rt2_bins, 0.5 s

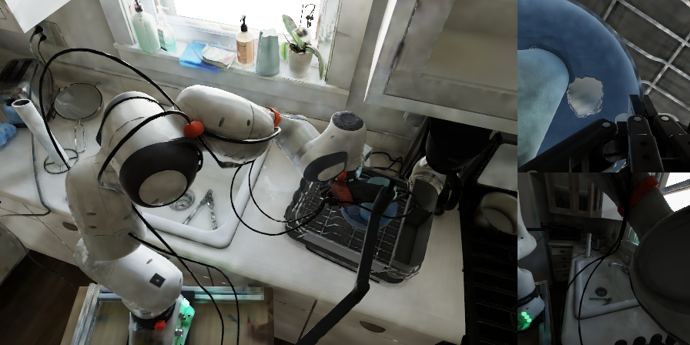R 263 -526 159, 0 -15 -99, -7 99 -15, 3. Camera -277 -283 1014, 61 0 -79, 1 -100 0

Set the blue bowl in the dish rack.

0 128 128 128 128 128 128 255
